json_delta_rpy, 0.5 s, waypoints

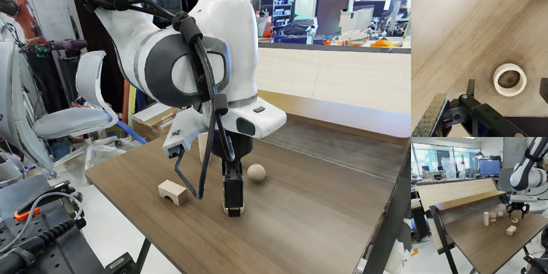R 582 -114 31, 0 0 -100, 70 71 0, 78. Camera 309 -370 355, 58 69 -44, 74 -67 -7

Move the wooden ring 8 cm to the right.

{"arm": {"position": {"x": 4.1, "y": 3.6, "z": -15.7}, "rotation": {"roll": 0.1, "pitch": -0.1, "yaw": 0.1}, "grip": 0.88}}
